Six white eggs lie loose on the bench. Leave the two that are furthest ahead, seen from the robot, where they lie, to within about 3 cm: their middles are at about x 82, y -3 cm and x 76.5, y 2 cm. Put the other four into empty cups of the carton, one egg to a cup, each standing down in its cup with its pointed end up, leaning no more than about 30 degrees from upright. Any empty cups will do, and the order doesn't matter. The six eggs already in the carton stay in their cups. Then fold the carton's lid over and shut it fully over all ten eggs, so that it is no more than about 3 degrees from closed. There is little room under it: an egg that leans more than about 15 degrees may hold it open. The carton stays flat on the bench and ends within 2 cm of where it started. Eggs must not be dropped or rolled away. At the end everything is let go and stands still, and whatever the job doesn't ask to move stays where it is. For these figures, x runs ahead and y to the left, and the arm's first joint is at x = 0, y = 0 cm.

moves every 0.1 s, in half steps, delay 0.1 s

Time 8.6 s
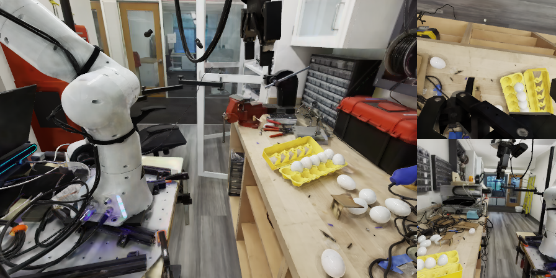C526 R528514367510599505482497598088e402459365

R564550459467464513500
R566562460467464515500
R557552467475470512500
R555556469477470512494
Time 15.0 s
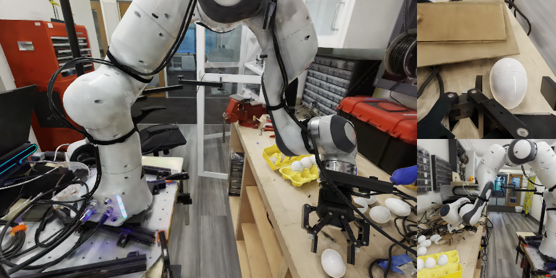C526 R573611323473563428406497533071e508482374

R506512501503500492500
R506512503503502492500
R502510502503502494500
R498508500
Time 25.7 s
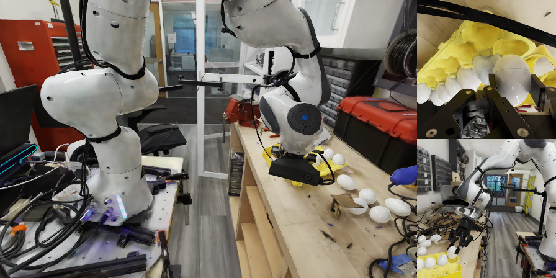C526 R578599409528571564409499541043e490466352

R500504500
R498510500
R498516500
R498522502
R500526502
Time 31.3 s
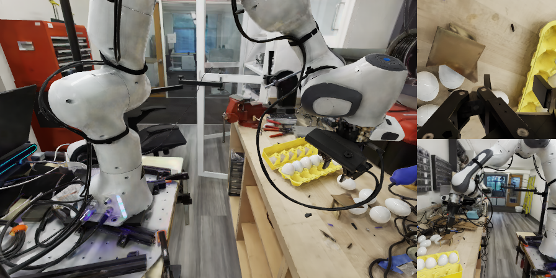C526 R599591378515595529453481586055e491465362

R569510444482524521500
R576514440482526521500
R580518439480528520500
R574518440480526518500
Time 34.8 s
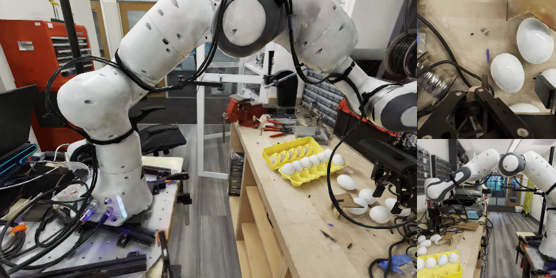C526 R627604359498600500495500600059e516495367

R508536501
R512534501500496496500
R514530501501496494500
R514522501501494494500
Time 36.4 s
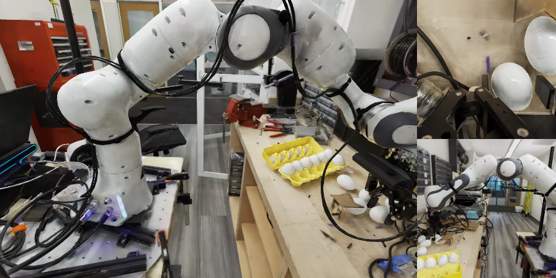C526 R628613359499600500494500600059e518500367

hold
hold
R496500504
R495498506
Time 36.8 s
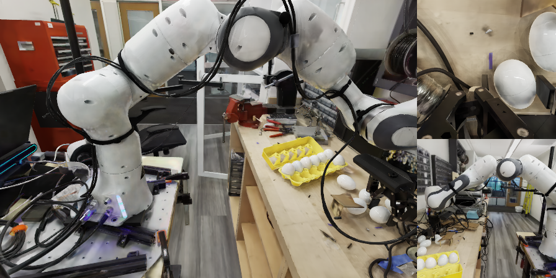C526 R628614359500600500492500600059e518501367

R495498506
R495498506
R496498504
R496496502
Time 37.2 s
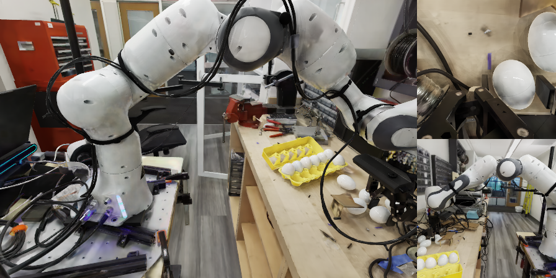C526 R628614359500600500492500600059e518501367

R496496502
R496496502
R496494500
R498494500
R498496500
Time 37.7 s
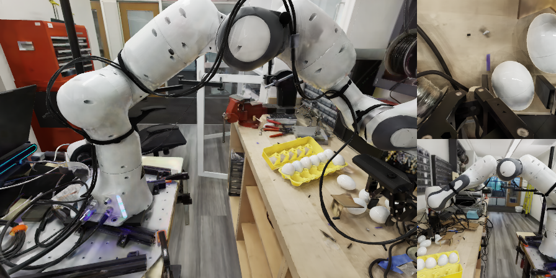C526 R628614359500600501493499600059e518500367

hold
hold
hold
hold
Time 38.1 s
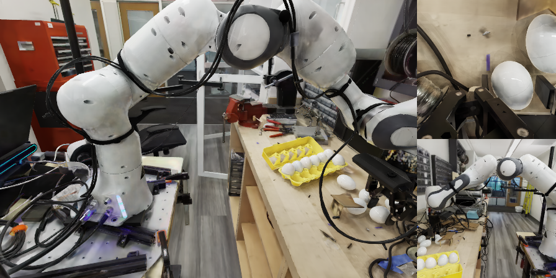C526 R628614359500600501493499600059e518500367

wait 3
R504500500
R504500500500500502471
R504500500500500502471
R504500500500500502475
R504500500500500502482
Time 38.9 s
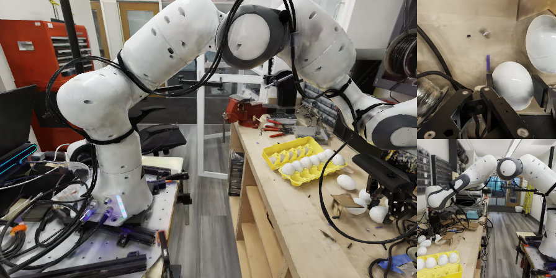C526 R628614359500600501493499600049e518500367

R504500500500500502482
R504500500500500502482
hold
hold
R504504500
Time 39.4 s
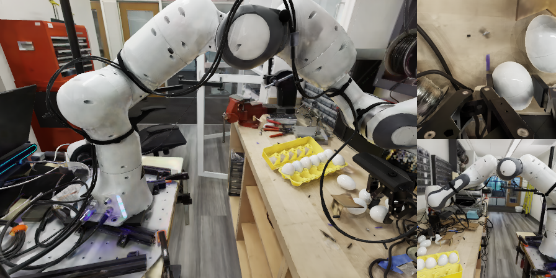C526 R628613360499600501493499600049e518500367

R504506500
R504490498
R502474496
R492438497498498498490
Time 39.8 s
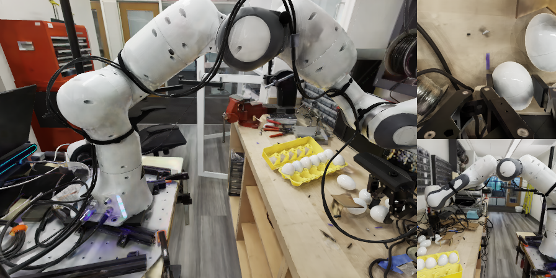C526 R628613360499600501493499600049e518500367

R482408496498494498490
R443386505498480500490
R404376514498468502490
R376398519498462504490
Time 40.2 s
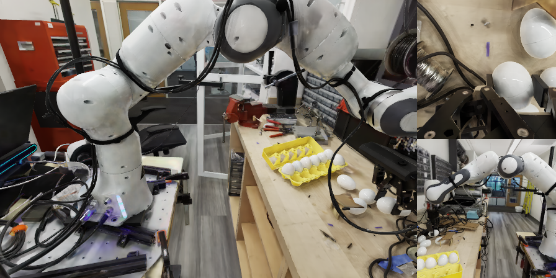C526 R629603360501600501488499599049e516495367

R359424526498462504490
R355448525496462502490
R382468518496472500490
R386482516496472498490
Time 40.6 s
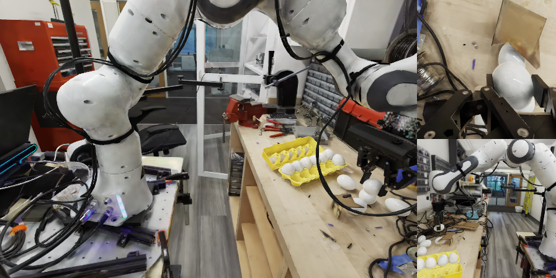C526 R616592364498600502471497596049e506480368

R386490516496470496490
R380492518496466496490
R398492513495472493490
R398496513495472493490
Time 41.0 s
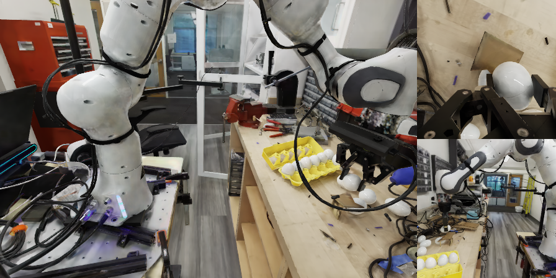C526 R603592368497600503458496591049e499471369

R396504515495470493490
R388512516497468494490
R405510512497474494490
R409520508497474494490
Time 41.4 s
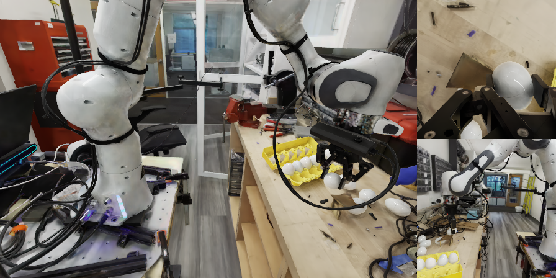C526 R592594371496600502446496584049e493466369

R415530507497474492490
R419536507497474492490
R425536505497478494490
R444520501497484494490
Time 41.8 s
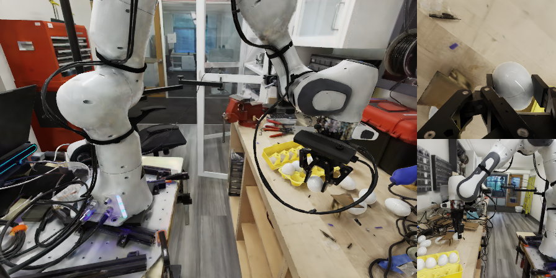C526 R582600374496600502437496577049e490463370

R460514498497490494490
R470512495497492492490
R474514496497494492490
R476516496497494492490
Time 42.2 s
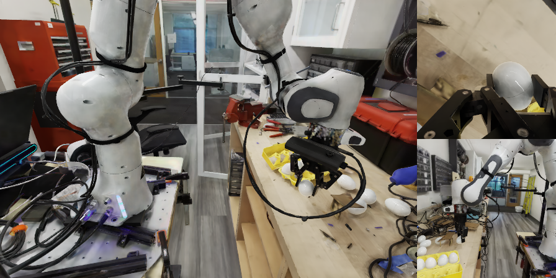C526 R578604375496600502434496575049e489463370

R478518496497496494490
R482518496497496494490
R484520497497496494490
R486520497497496494490
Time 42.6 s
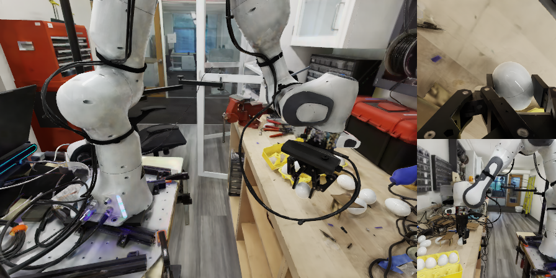C526 R576607375497600502433496574049e490464370

R486518497497496494490
R488512497497496494490
R490506497497498494490
R490502497497498494490
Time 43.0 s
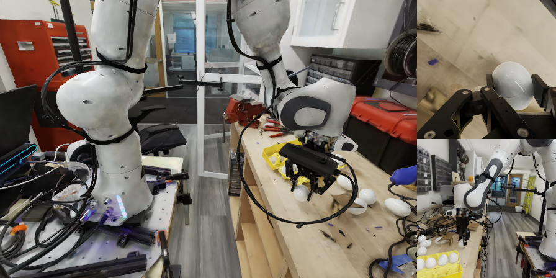C526 R575609375497600502433497574049e491464370

R490502497497498494490
R490502497497498494490
R490500499
R492496499
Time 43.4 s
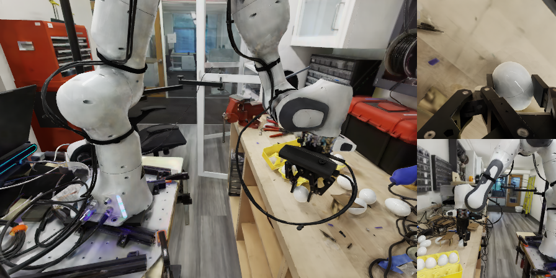C526 R575610374498600501431498573049e491464370

R494492499
R496490500
R498490500
R498494498
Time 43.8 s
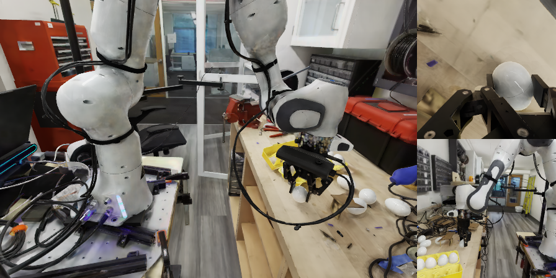C526 R575610375499600500432500573049e490464370

hold
hold
hold
hold
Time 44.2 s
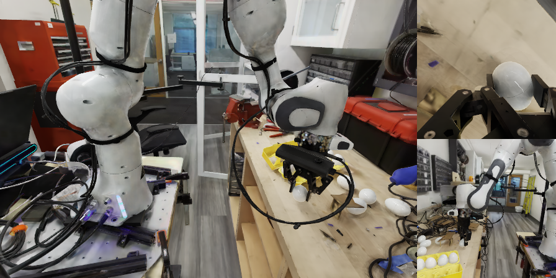C526 R574609374500600500432500573049e490463370

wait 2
R502508502
R500514500
R502520500
R502526500
R504524500
R506526501
R508528501
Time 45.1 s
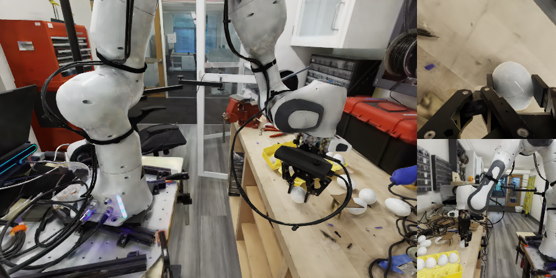C526 R573611374499600500432499573049e490464370

R508524501
R510520501
R510514501
R510510499
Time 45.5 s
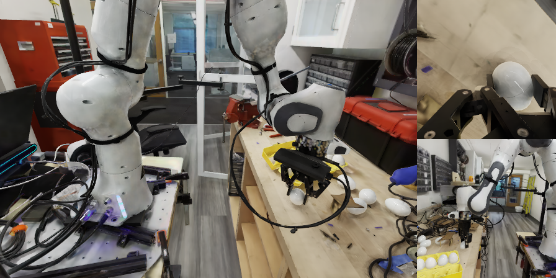C526 R573612374499600500432499573049e491465370

R510510499
R510510499
R510510499
R508508499
R508504499
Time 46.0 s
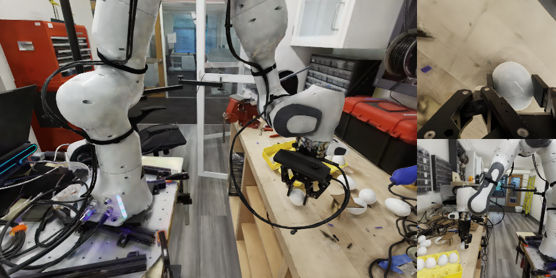C526 R573613375499600500432499573049e492465370

R508502499
R506500499
hold
hold
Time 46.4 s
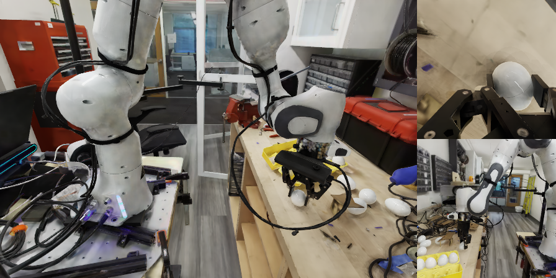C526 R575614375500600500432500573049e493466370

hold
hold
hold
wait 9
R496498500500500500522
